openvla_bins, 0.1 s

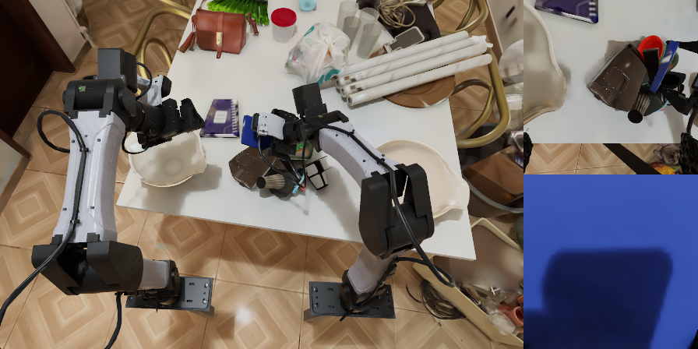R 13 -101 856, -62 3 78, 12 -98 13, 78. L -174 -100 696, 42 4 91, 88 -26 -39, 94. Camera 858, 1 -46 -89

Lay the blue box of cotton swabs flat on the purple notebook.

128 126 123 139 120 131 203 137 129 126 120 139 124 255
